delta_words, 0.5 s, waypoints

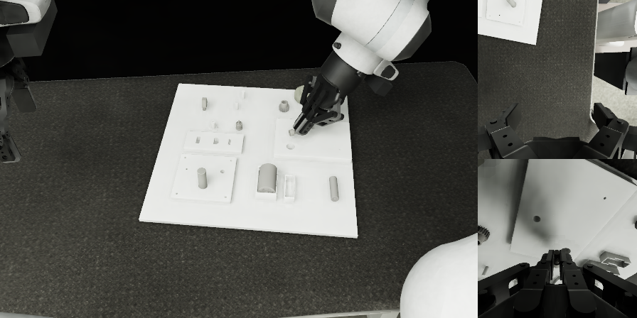R 117 646 681, -50 85 -17, 28 -3 -96, 7. L -276 410 426, 2 100 -4, 9 -4 -100, 85. Camera 706, -1 74 67, 100 1 0

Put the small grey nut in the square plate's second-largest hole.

R left 2 down 4 away 16 tipaway 1 cw 1 tipleft 3 close 7
